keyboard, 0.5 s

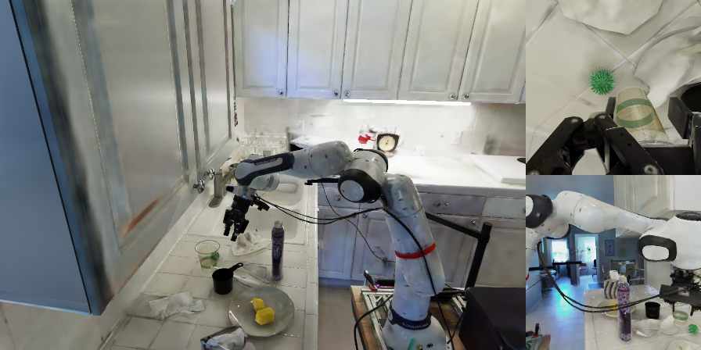R -134 712 1133, -33 89 -32, 59 -7 -81, 50. Camera 820, 0 37 93, 100 0 0

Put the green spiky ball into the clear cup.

> a16 f14 w11 q6 j2 x1
